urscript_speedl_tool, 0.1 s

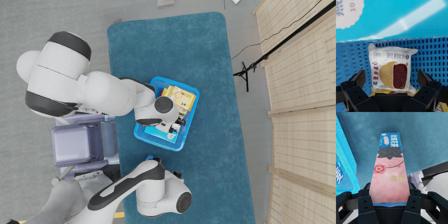R -91 950 -174, -44 88 18, -38 0 -93, 45. L 28 1073 52, 14 98 -13, -90 18 39, 85. Camera 1136, 0 100 9, 100 0 0

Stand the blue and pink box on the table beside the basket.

speedl(in_tool([-0.002, -0.001, -0.005, -0.02, 0.05, -0.06]), a=5) # right
rq_move(26) # right
speedl(in_tool([-0.006, 0.030, 0.072, 0.00, 0.00, 0.00]), a=5) # left
rq_move(0) # left
